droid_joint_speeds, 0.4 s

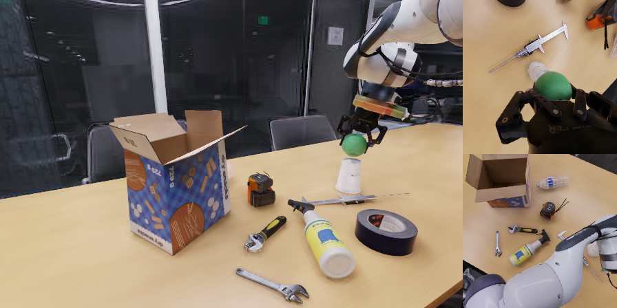R joints 4 31 -38 -90 36 116 3, 654 -266 154, 18 18 -97, 72 64 26, 76. Camera 65 438 400, 88 -37 -30, -39 -92 -2

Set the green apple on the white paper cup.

[0.01, 0.00, 0.01, -0.06, 0.01, 0.05, -0.02, 0.60]
